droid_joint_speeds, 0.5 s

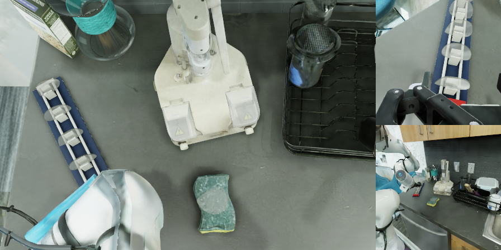R joints 64 -1 -34 -144 161 167 7, 456 258 98, 61 45 -65, 65 -76 8, 87. Camera 323 -10 888, 31 11 -95, 3 -99 -10

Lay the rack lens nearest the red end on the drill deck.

[0.87, 0.27, -0.79, -0.02, 0.01, -0.15, 0.48, 0.02]
